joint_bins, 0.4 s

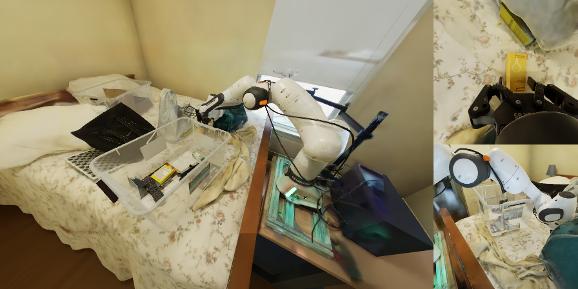R joints -21 64 -4 -72 17 147 102, 738 -305 34, 26 1 -97, 66 -74 17, 71. Camera 223 556 679, 31 -72 -63, -89 -44 7

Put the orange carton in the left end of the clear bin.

128 131 128 130 128 129 128 190
